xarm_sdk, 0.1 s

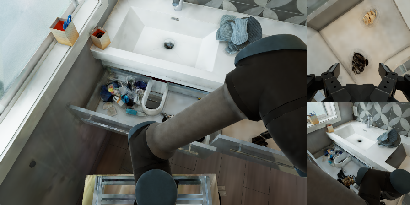R 421 -415 -73, 8 8 -99, 84 -54 2, 75. Camera -12 -7 814, 41 15 -90, 31 -95 -2
arm.set_servo_cartesian([421.5, -414.8, -73.3, 178.6, -6.2, 57.4])
arm.set_gripper_position(749)

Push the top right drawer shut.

arm.set_servo_cartesian([378.6, -407.9, -18.4, 179.3, -10.7, 32.7])
arm.set_gripper_position(655)
